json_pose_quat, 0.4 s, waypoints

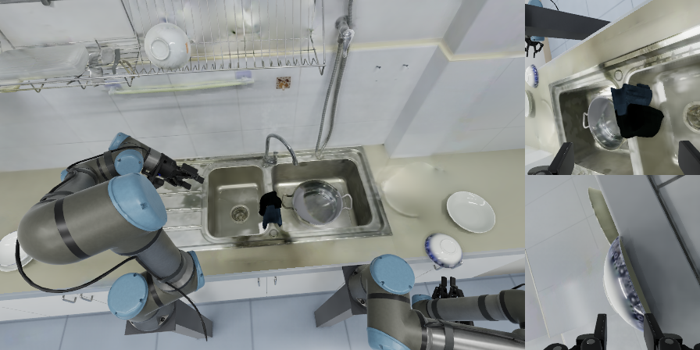R 35 -768 11, 93 -32 16, 27 35 -90, 34. L 399 220 309, -18 -68 -71, 17 69 -71, 88. Camera -175 3 1266, 53 -3 -85, -8 -100 -1
{"right": {"position": [0.035, -0.768, 0.011], "rotation": [0.562, -0.257, 0.597, -0.511], "gripper": 0.034}, "left": {"position": [0.399, 0.220, 0.309], "rotation": [0.050, -0.113, -0.917, 0.378], "gripper": 0.088}}

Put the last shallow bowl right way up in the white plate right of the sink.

{"right": {"position": [0.051, -0.790, -0.031], "rotation": [0.604, -0.188, 0.340, -0.696]}}
